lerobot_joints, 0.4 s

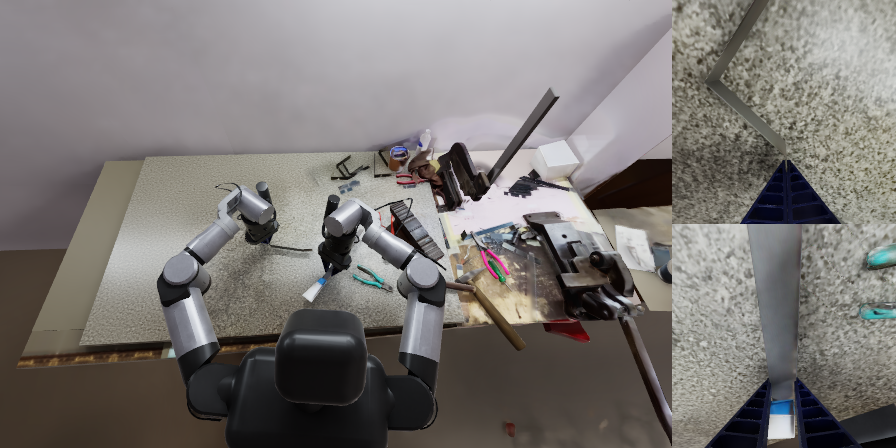R joints -97 -35 68 -66 -107 93 -2, 379 -16 42, -20 14 -97, -55 -84 -1, 22. L joints -91 54 -71 -65 91 88 14, 492 227 27, 7 6 -100, 67 -74 1, 2. Camera 18 -48 1046, 48 2 -87, 5 -100 1
{"right_j1.pos": -97.0, "right_j2.pos": -34.9, "right_j3.pos": 68.0, "right_j4.pos": -66.5, "right_j5.pos": -107.4, "right_j6.pos": 92.6, "right_j7.pos": -1.9, "right_grip.pos": 22, "left_j1.pos": -90.6, "left_j2.pos": 54.1, "left_j3.pos": -71.1, "left_j4.pos": -65.0, "left_j5.pos": 91.2, "left_j6.pos": 88.1, "left_j7.pos": 14.3, "left_grip.pos": 2}

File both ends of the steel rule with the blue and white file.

{"right_j1.pos": -95.6, "right_j2.pos": -34.2, "right_j3.pos": 69.3, "right_j4.pos": -66.3, "right_j5.pos": -106.4, "right_j6.pos": 90.8, "right_j7.pos": -2.5, "right_grip.pos": 0, "left_j1.pos": -89.9, "left_j2.pos": 54.2, "left_j3.pos": -71.5, "left_j4.pos": -65.2, "left_j5.pos": 91.0, "left_j6.pos": 87.3, "left_j7.pos": 14.1, "left_grip.pos": 0}
